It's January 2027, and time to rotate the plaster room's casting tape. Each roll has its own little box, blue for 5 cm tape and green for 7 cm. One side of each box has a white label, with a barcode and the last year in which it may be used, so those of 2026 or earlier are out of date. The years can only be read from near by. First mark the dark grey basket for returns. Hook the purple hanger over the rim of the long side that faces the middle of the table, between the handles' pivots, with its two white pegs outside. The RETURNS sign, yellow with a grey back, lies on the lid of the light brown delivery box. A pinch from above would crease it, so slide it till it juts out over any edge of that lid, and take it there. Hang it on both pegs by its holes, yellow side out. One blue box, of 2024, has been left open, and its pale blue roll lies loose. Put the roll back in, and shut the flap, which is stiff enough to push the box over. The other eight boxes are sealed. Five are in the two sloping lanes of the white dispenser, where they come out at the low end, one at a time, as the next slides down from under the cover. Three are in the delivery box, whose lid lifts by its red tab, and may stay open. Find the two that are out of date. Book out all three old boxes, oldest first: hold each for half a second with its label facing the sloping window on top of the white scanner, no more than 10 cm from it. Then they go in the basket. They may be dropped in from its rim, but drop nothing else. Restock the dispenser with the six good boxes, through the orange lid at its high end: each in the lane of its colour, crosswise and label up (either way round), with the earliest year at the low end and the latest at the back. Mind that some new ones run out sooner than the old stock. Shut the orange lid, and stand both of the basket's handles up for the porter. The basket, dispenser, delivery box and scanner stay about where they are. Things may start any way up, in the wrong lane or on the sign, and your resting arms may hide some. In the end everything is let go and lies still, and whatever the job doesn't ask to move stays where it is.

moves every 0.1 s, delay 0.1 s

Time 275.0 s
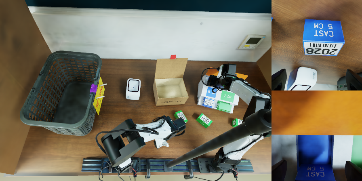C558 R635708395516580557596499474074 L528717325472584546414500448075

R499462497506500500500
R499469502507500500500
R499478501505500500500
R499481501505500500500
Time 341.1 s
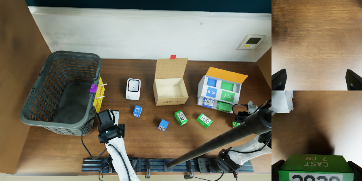C558 R669728337501598520597504475078 L480714320498591542600501502075

R510477510506499494500
R509481509505499495500
R505488505503499497500
R502496502
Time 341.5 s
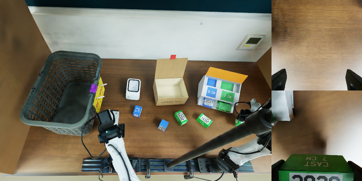C558 R671723339505597524597501475078 L480714320498591542600501502075

hold
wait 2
R499494506501500500500
R497488512502501500500
R494478524505502500500
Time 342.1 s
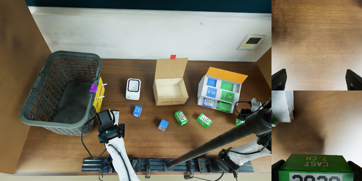C558 R671722339505597524597501475078 L480714320498591542600501502075

R491472533507504500500
R489465543510506499500
R487462550512506499500
R487467548512506499500
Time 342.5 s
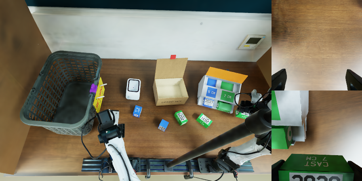C558 R669712351508595531597500476078 L480714320498591542600501502075

R488475542511505499500
R490481539510505499500
R495489527507505499500
R494493530507504499500
